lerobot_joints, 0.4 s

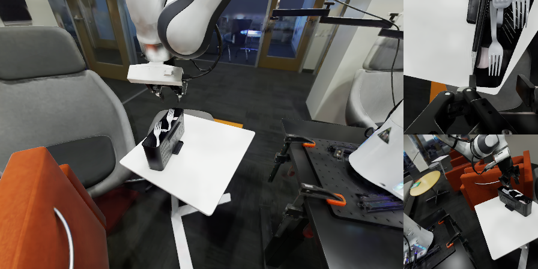R joints 8 31 -16 -110 -19 141 93, 628 -130 198, 1 -32 -95, 100 8 -2, 54. Camera 423 393 469, 13 -78 -61, -98 -19 3
{"j1.pos": 7.9, "j2.pos": 30.9, "j3.pos": -15.8, "j4.pos": -109.9, "j5.pos": -18.7, "j6.pos": 141.0, "j7.pos": 92.8, "grip.pos": 61}

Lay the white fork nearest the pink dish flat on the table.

{"j1.pos": 9.2, "j2.pos": 33.9, "j3.pos": -17.4, "j4.pos": -107.6, "j5.pos": -19.9, "j6.pos": 141.6, "j7.pos": 96.6, "grip.pos": 60}
